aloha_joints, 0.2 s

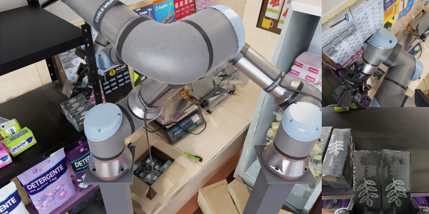R joints -29 -152 -48 -55 128 -68, 401 491 714, -45 46 -77, 72 70 0, 70. L joints -44 -54 -111 -85 70 41, 379 368 1082, 48 -1 -88, 1 -100 2, 87. Camera -580 132 1423, 76 0 -64, -1 -100 0
[-0.776, -0.944, -1.939, -1.476, 1.218, 0.708, 0.99, -0.499, -2.658, -0.846, -0.966, 2.228, -1.195, 0.80]

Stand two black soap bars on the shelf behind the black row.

[-0.776, -0.944, -1.939, -1.476, 1.218, 0.708, 1.00, -0.484, -2.677, -0.826, -0.946, 2.252, -1.167, 0.35]
